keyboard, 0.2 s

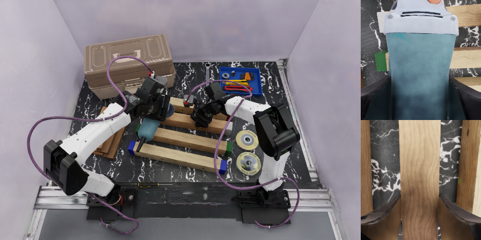R 63 894 519, -64 75 14, 20 0 98, 44. L -108 750 471, 16 80 58, 96 0 -27, 58. Camera 947, -1 86 51, 100 2 0

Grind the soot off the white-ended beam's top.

R> s1 x44 L> x40
